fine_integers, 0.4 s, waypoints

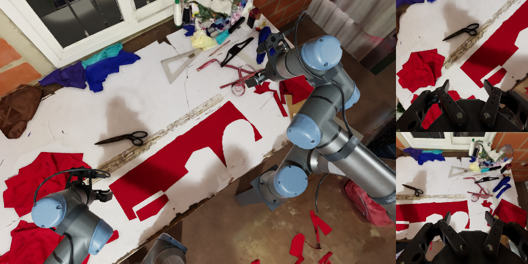R 369 -403 427, 47 -1 -88, 1 -100 2, 88. L 386 299 241, 26 -9 -96, -66 -74 -11, 87. Camera 102 30 1112, 28 -19 -94, -56 -83 0
36913,-40321,42657,30317,218,7536,8760,38638,29929,24124,-28885,11268,-4254,8733

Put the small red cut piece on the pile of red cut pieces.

36913,-40321,42657,30316,218,7536,8760,28459,19304,7124,-23063,21290,-475,8733
